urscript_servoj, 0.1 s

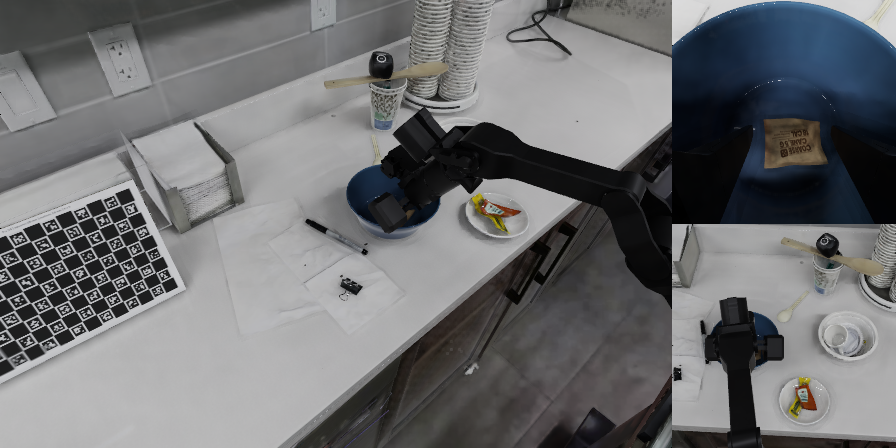R joints 13 140 133 -52 5 7, 585 117 31, 52 3 -85, 6 -100 1, 72. Camera 210 570 605, 53 -43 -74, -62 -78 1
servoj([0.2217, 2.4440, 2.3266, -0.9092, 0.0874, 0.1308])
rq_move(41)

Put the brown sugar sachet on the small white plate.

servoj([0.2174, 2.4470, 2.3219, -0.9038, 0.0809, 0.1263])
rq_move(42)
